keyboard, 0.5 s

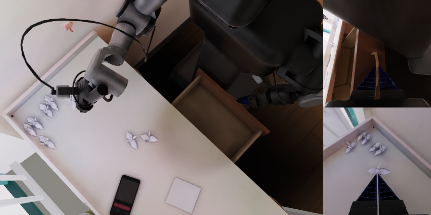R -320 1162 282, -58 81 -6, -10 -1 99, 5. L 321 1322 321, -80 60 6, 52 65 55, 9. Camera 1250, 0 98 21, 100 0 0

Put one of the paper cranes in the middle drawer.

R> x1 L> d6 w6 x9
